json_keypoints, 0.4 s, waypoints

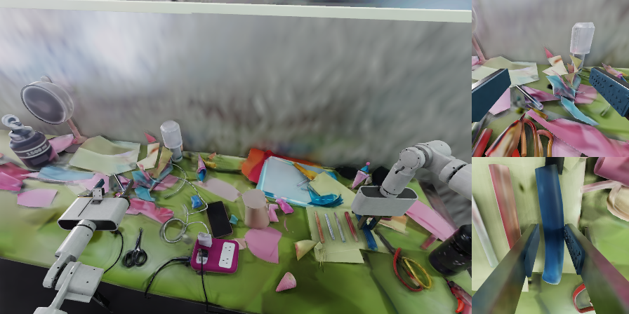R 487 -460 27, -1 0 -100, -5 -100 0, 28. L 579 412 146, 99 0 -13, 0 -100 -1, 94. Base. Camera 56 -1 730, 75 0 -66, 0 -100 0
{"right": {"points": [487.8, -459.9, 147.4, 488.0, -436.3, 27.3, 485.7, -484.4, 27.5]}, "left": {"points": [460.2, 412.0, 161.1, 579.0, 354.7, 145.0, 579.4, 468.7, 146.3]}, "base": [0.0, 0.0, 0.000]}

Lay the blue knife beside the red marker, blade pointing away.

{"right": {"points": [487.7, -459.8, 146.2, 488.1, -430.5, 26.1, 485.3, -490.0, 26.4]}, "left": {"points": [460.4, 412.0, 161.0, 579.3, 354.9, 145.0, 579.6, 468.9, 146.1]}, "base": [0.0, 0.0, -0.001]}
